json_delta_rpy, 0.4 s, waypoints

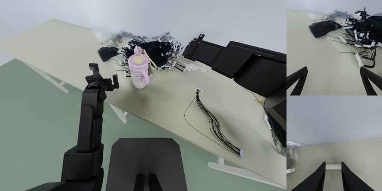R 775 -314 20, 57 -36 -74, -54 -84 -1, 29. L 559 218 62, 94 -1 -33, -1 -100 3, 99. Base. Camera 218 24 437, 50 0 -86, -1 -100 0

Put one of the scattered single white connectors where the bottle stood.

{"right": {"position": {"x": 1.0, "y": 0.2, "z": 0.7}, "rotation": {"roll": -0.2, "pitch": -0.2, "yaw": 0.3}, "grip": 0.40}}
